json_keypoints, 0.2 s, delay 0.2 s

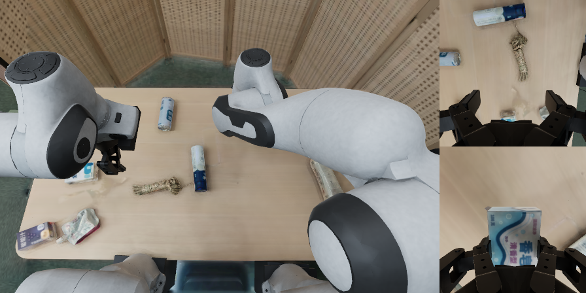R 524 -64 140, 0 2 -100, -85 53 1, 51. L 328 249 317, -1 -1 -100, -100 -3 1, 85. Camera 127 -13 906, 36 2 -93, 6 -100 0
{"right": {"points": [524.2, -65.7, 260.2, 554.1, -82.7, 139.9, 494.0, -44.8, 140.6]}, "left": {"points": [328.9, 250.0, 436.6, 275.2, 247.3, 317.2, 380.1, 250.4, 316.0]}}

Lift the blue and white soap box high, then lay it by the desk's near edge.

{"right": {"points": [500.6, -65.0, 285.5, 514.2, -73.3, 165.5, 487.7, -56.7, 165.4]}}
